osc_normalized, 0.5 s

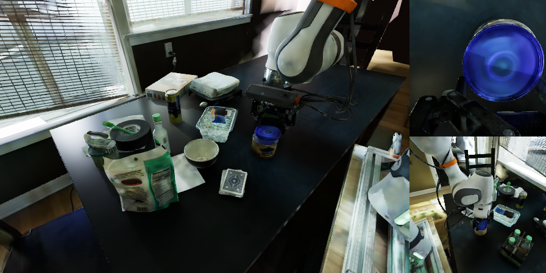R 371 -83 82, -1 0 -100, 100 3 -1, 84. Camera 192 502 480, 51 -63 -59, -79 -61 -4

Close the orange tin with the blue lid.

[0.002, 0.003, -0.043, 0.000, 0.000, 0.000, -0.64]
